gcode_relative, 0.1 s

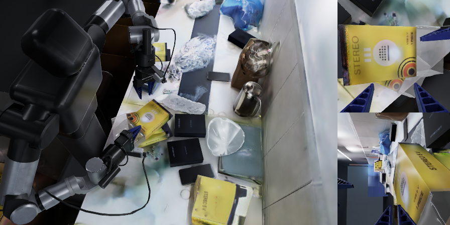R 244 27 204, 40 90 -17, 2 -20 -98, 9. L 245 153 292, 9 -43 -90, -52 -79 33, 54. Camera 491 -474 1159, -11 54 -84, 98 21 0

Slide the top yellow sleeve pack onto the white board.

T1 G91 G1 X5.2 Y1.1 Z3.3 A-0.6 B-0.8 C0.8 S4.0
T2 G91 G1 X-0.5 Y6.4 Z-1.9 A0.1 B0.0 C0.8 S58.2
